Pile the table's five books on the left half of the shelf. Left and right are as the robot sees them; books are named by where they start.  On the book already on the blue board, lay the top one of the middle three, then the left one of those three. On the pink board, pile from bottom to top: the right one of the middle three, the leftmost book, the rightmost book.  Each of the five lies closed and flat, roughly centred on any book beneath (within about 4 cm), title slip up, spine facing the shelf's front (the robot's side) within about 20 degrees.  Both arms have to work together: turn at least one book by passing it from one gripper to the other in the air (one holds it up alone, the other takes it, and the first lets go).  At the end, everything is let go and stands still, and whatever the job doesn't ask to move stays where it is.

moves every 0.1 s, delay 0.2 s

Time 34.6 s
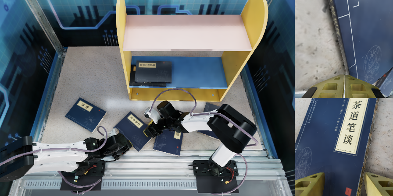C560 R499735347431572505547539579044 L478741321550580534569440540000

R490511470492490500500 L497505499
R490511470492490500500 L497504499
R490501472493490501500 L497504499
R489491474493489502500 L497504499
R490487472493489501500 L497504499
R489482471494489501500 L497504499
R488478471496489501500 L497504499
R486475472497489501500 L497504499
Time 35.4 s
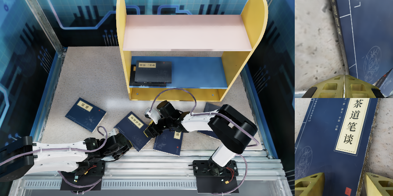C560 R500735346432574504548539579045 L478741321550580534569440540000

R485474472498490500500 L497505499
R486475470498490499500 L497505499
R486477468498490498500 L497504499
R486478467498490497500 L497504499
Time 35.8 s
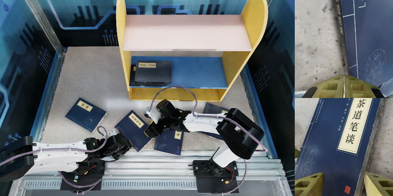C560 R500729345435576506549536579045 L478741321550580534569440540000

R486481465498491496500 L497504499
R486483464498492495500 L497504499
R486487463497492494500 L497504499
R486490462497493494500 L497504499
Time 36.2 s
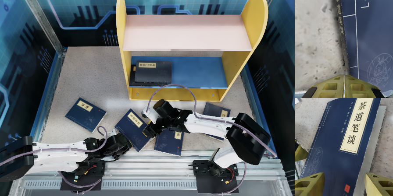C560 R499722344438578511550528582045 L478741321550580534569440540000

R485493461497493493500 L497504499
R485494461497493493500 L497504499
R484495460497493493500 L497504499
R483497459497493494500 L497504499
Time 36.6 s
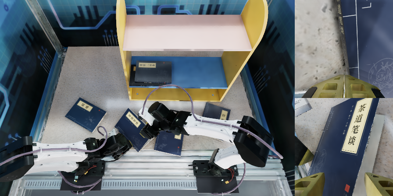C560 R497717342444581518553519583045 L478741321550580534569440540000

R482499460497493494500 L497504499
R482502461496493495500 L497504499
R484506463496494494500 L497504499
R485508468498496493500 L497504499
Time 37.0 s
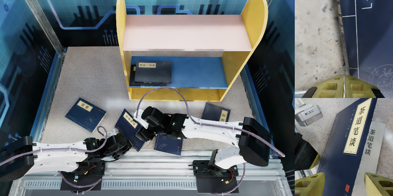C560 R493711338446581523553511584045 L478741321550580534569440540000

R484498485503501495500 L496504499
R485492496505503499500 L496504499
R489493503505504499500 L496504499
R495498506505504498500 L496504499
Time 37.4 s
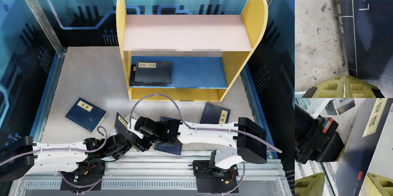C560 R488713326449584516547512587045 L478741321551579534569439539000

R495499506504504498500 L496504499
R494499505504503499500 L496504499
R493499505504503499500 L496503499
R494499504504502499500 L496503499
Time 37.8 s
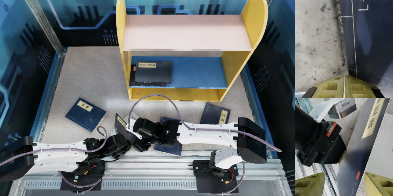C560 R488712326449584517548511587045 L478741321551579534568439540000

R497498503 L496503499
R499499502 L496504499
L496504499
L496504499
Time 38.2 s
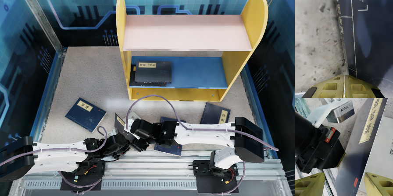C560 R486712327450584521550508586045 L478741321551579534568439539000

L496503499
L496503499
R506504508499500506500 L496503499
R513509517500500512500 L496504499
R518517525496500514500 L496504499
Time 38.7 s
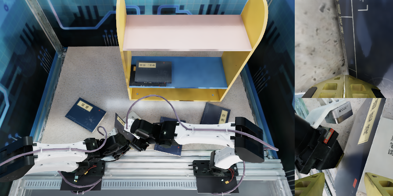C560 R487712328450584522550507586045 L478741321551579534568439539000

R517514531494499515500 L496503499
R506509529492496517500 L496503499
R503511524491494516500 L496503499
R503515520490492515500 L496504499
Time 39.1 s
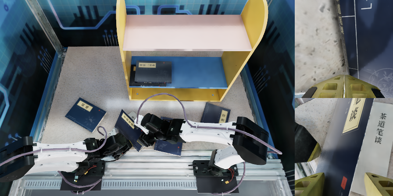C560 R495721336449583521556514582045 L478741321551579534568439539000

R504519518490492514500 L496503499
R507517516490491513500 L496503499
R507512514491491513500 L497502499
R501504507495491511500 L498502499
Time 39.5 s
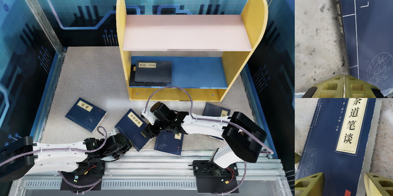C560 R500727346442580513556527578045 L478741321551579534568439539000

R498505500498492509500 L497502499
R497507496500492508500 L497502499
R498512496500493507500 L498502499
R499515494500494505500 L497503499
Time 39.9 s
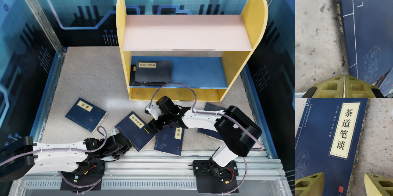C560 R502731350438578508553535577045 L478741321551579534568439539000

R499511495500495505500 L497503499
R499507496500496505500 L498502499
R499506495500496505500 L497502499
R501508494499496504500 L498502499
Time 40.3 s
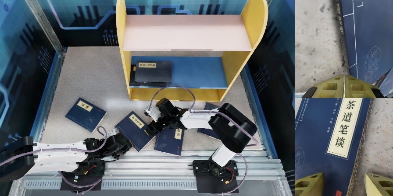C560 R501735350437578506551536578045 L478741321551579534568439539000

R503510492498497503500 L498502499
R505513491497497502500 L497503499
R507514489497497501500 L498502499
R508514489496497500500 L498502499
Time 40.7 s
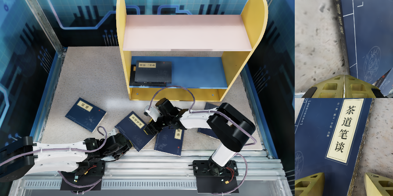C560 R500735350435576507550536579045 L478741321551579534568439539000

R509514488496497499500 L498502499
R509514488495497499500 L498502499
R509514488495497499500 L498502499
R509514488495497499500 L498502499
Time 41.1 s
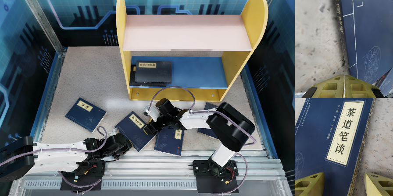C560 R500735351434575507549535579045 L478741321551579534568439539000

R509514488495497499500 L498502499
R509514488495497498500 L498502499
R509514489495498497500 L498502499
R509514489495499497500 L498502499
R509514489495499496500 L498501499
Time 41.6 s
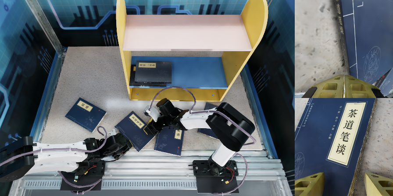C560 R499735351432573507547536580044 L478741321551579534568439539000

R510514489495499496500 L498502499
R510514489494499496500 L498502499
R510514489494499496500 L497502499
R511505489494502495500 L498497499501497499500
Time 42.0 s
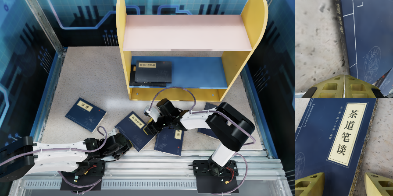C560 R499735351432573507547536581044 L478741321551579534568439539000

R512495488494505495500 L498493499502495497500
R511496489495505495500 L496495499503492497500
R511497492496505496500 L497495501504490496500
R507500494498503497500 L499499502503491497500
R505502495499502498500 L500501504503493497500
R506505495499502498500 L501504504502495498500
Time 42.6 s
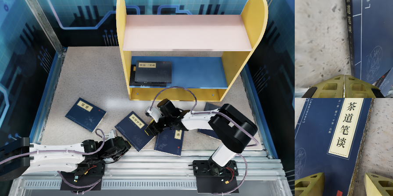C560 R501735349434575506550538578044 L477741320551577538566437541000

R507508494498502497500 L501505504501496498500
R506510492497502497500 L501505502
R506512489496502496500 L500505500
R502512484496500497500 L498505499
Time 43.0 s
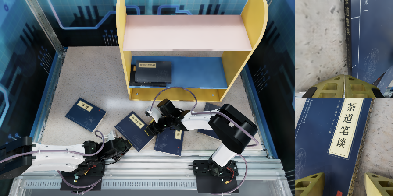C560 R501735349434575506550538578044 L478741321552575541562433542000

R498512480495499497500 L497506499
R497511477494498498500 L497505498
R497510478494498498500 L497505497
R497510476493496499500 L496506497
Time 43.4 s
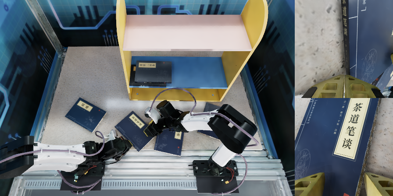C560 R500735348433574506549538578044 L479741322553574542560432542000

R496510473492495499500 L496506498
R495509471491493500500 L496506498
R493508468491492500500 L496506498
R492507466490491501500 L496506498
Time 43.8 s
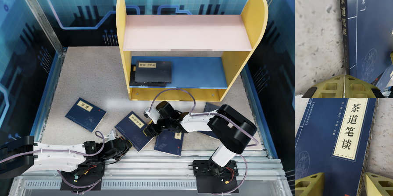C560 R499735348433574509551537578044 L479741322553574542560432542000

R492506465490491501500 L496506497
R492506464489490501500 L496506497
R493506464489490502500 L496506497
R493506464489490502500 L496506498
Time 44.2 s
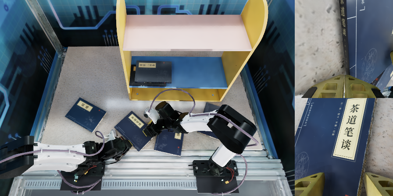C560 R499735348433574510552536578044 L479741322553574542560432542000

R493506464489490502500 L496506498
R493506464489490502500 L496506498
R493506464489490502500 L496506497
R493506464489490501500 L496506497
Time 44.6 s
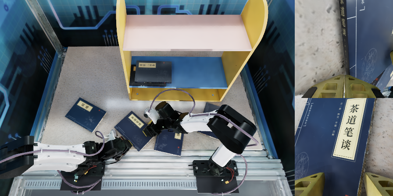C560 R499735348433574510552536578044 L479741322553574542560432542000

R493506464489490501500 L496506497
R492497468489489502500 L496506498
R491489473490489502500 L496506498
R491484471491488501500 L496506498
R490480469492488501500 L496506497
R490476468495488500500 L496506497
R490471468497489500500 L496506498
R487467468500489500500 L496506498
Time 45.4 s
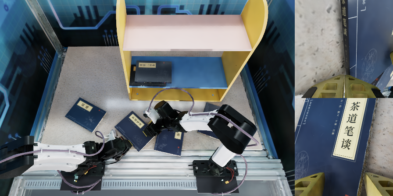C560 R500735348437577508553536577045 L479741322553574542560432542000

R485464469502489501500 L496506498
R483463468503489501500 L496506497
R481463467503489500500 L496506497
R480464466503489500500 L496506497
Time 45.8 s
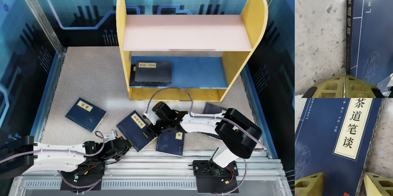C560 R501732346444582512557527578045 L479741322553574542560432542000

R479465464502489500500 L496506498
R478468462502489500500 L496506498
R477470460501490500500 L497506497
R475473459501490500500 L497506497
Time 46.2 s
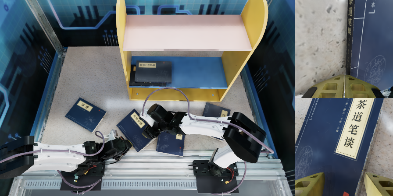C560 R501726344453586521558512580045 L479741322553574542560432542000

R474474458500490500500 L496506497
R472476456500490501500 L496506498
R471478455500490501500 L496506498
R470482456499490501500 L496506498
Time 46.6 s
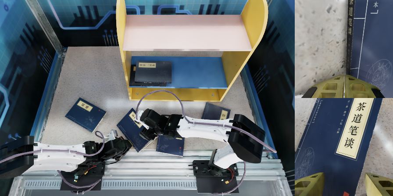C560 R498720343461586533559496580045 L479741322553574542560432542000

R471487457497491501500 L496506498
R474495460495491501500 L496506497
R480502465493492501500 L496506497
R482505467492492501500 L496506497
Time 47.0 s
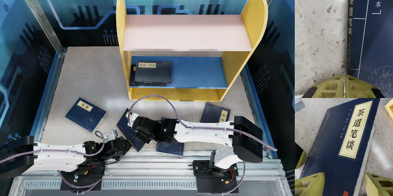C560 R493712339464583542558485580045 L479741322553574542560432542000

R482505467492492501500 L496506498
R480504467493492501500 L496505498
R480504467493492500500 L496506498
R481506468493493500500 L496506498
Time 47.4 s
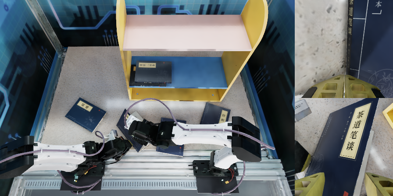C560 R491710337465581546558480579045 L479741322553574542560432542000

R485509471491493500500 L497505498
R490512474491494500500 L496506498
R494508482493496500500 L496506497
R498497493496499502500 L496506497
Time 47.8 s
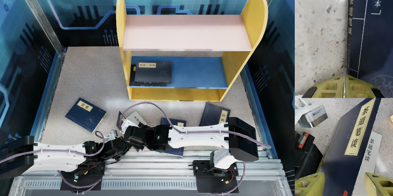C560 R487711331463583543553481582045 L479741322553573542560432542000

R499495496 L496505497
R499494497 L496505498
R500494498 L496506498
R500494499 L496506497
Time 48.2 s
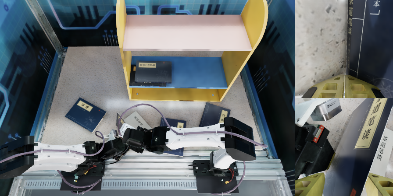C560 R486713329463585538551485585045 L479741322553573542560432542000

R500494500 L496505498
R499493500 L496505498
R499493500 L496506498
R499493500 L496505498
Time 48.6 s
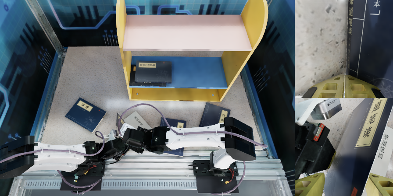C560 R486713328463585537552485584045 L479741322553573542560432542000

R498493500 L496505498
R498495500 L495505497
R498497500 L495505497
R498498500 L495506497
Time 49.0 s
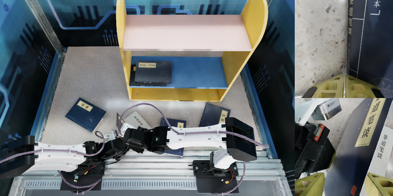C560 R486712328462585537552486584045 L479741322553573542560432542000

R498498500 L495506498499500503500
R498498500 L495505498499500503500
R499498501 L495506497499500503500
L496505497
L495506497499500503500
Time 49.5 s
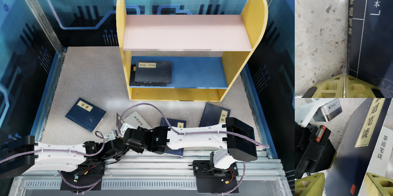C560 R486712328462585537552486584045 L479741322553573542559432543000

L495505497499500503500
R508503508498502507500 L495505497499500503500
R517506516494504514500 L495506497499500503500
R524515523489503517500 L495506497499500503500
R522519529485502517500 L495506498499500503500
R514524526483499517500 L493491496500502504514
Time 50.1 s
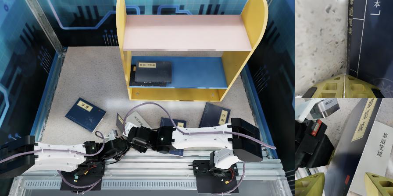C560 R490713330458584535554492584045 L479741322553573542559432543000

R510528521482496516500 L492476495501505505507
R509528517482494516500 L489473496502510510512
R509524516483493517500 L492470500503514513506
R510519517486492515500 L500468504504518513517
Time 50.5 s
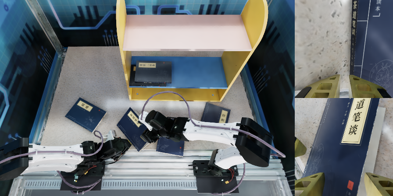C560 R500721340450583525561514578045 L476739321551575541563435542009

R513518517487491513500 L502469506505520514512
R517504512489494509500 L504470506506522514517
R521491507490496507500 L505471507506523514511
R521487495488501505484 L506470508506524513517
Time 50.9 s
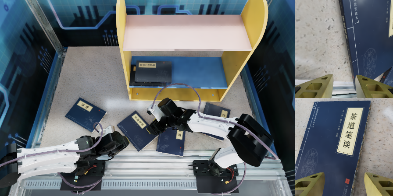C560 R506725349440579514559533574045 L471734322542583537578446531028

R521485488486506504484 L506468509507524512512
R520487482483510504479 L506468509507524511518
R522494478479514503487 L505468510507524511512
R524500476476517502484 L505469511507523511517
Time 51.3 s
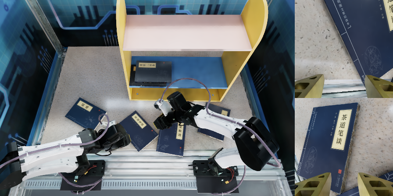C560 R512720350436576510560541568026 L468730324532589531592463513050

R526505474474518501491 L505469512507523511511
R527509472473519501490 L505473512505524510511
R527509473472519501500 L504476513504524510506
R526509472472519501500 L503483513502525508500
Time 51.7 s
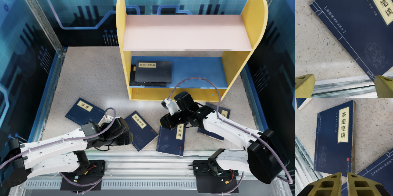C560 R518715346434575510568553550002 L466725327524593528597478492070

R526508473472519501500 L504487512500526506500
R526508472472519501500 L505490512499527505500
R526508472472519501500 L508491513498528504500
R525509471472519501500 L510491513498529503500
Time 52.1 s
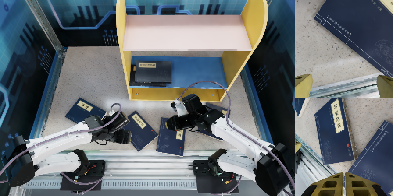C560 R525713341434574509574563525000 L462725330515597521596491472075

R524509470471519501500 L510491514498528502500
R518512475477514500500 L509491515498528502500
R511513481482508500500 L508492515497528502500
R506515485487503499500 L508493516497528502500
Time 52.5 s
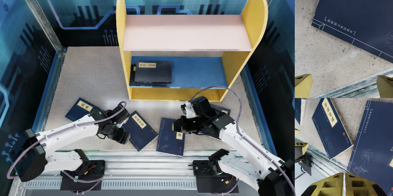C560 R532711335433574509574567499000 L460727333509599512587498451075

R504515489489501499500 L508494515497527502500
R504514490491501500500 L509492513500520500500
R503514491492500500500 L510493512501515498500
R502512493493500500500 L511493511502511497500
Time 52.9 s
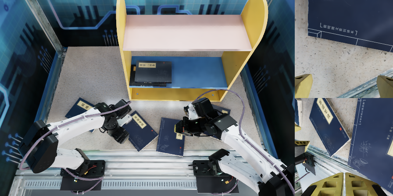C560 R533711333434574507574567490000 L458729336502600503573500432075

R501507495496499500500 L511496512502509497500
R500502498 L511497513502508497500
L511497514502507497500
L512497514503507497500
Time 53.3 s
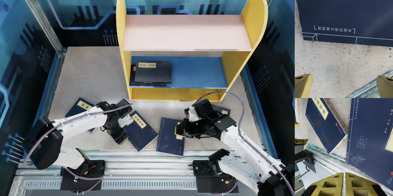C560 R534713331433574504573567487000 L458731337500600500565500424075

L514495514504505496500
L515492515505503495500
L515491515506502494500
L515491516506501494500
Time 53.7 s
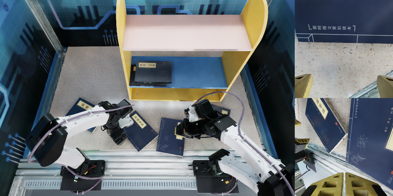C560 R534714330433574503573567486000 L457732337497600497561500421075

L515491516506501494500
L515491516506501494500
L514491515505501494500
L512493512504500495500
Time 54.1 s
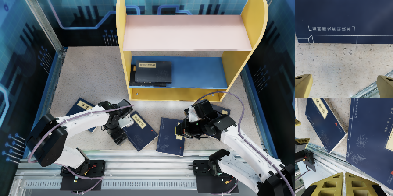C560 R534714330433574503573567487000 L458732337498600498560500420075

L507496506502500497500
L503498501
hold
hold
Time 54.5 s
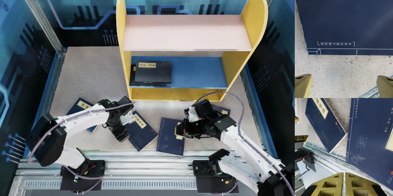C560 R534714330433574503573567487000 L461730341502600502560501420075

L501507500
L501517501500502500500
L501524501
L499530498
L496527496
